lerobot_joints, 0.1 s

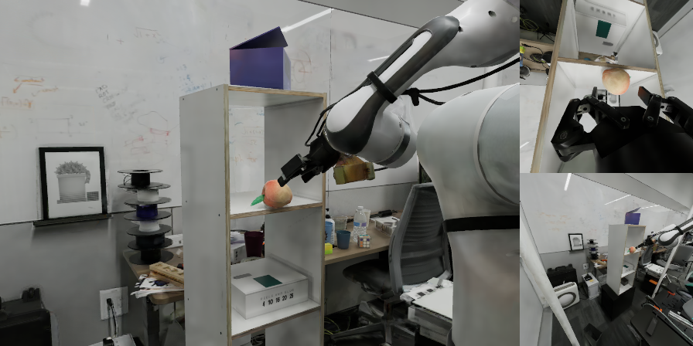R joints 68 -34 -95 -150 -30 191 -25, 564 -136 70, 75 19 -63, -26 97 -1, 88. Camera -154 366 184, 86 -49 -10, -50 -87 0
{"j1.pos": 67.6, "j2.pos": -34.4, "j3.pos": -94.8, "j4.pos": -150.1, "j5.pos": -29.6, "j6.pos": 190.6, "j7.pos": -25.1, "grip.pos": 100}

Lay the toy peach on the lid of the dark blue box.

{"j1.pos": 78.2, "j2.pos": -36.4, "j3.pos": -103.2, "j4.pos": -145.8, "j5.pos": -29.3, "j6.pos": 192.0, "j7.pos": -26.3, "grip.pos": 100}
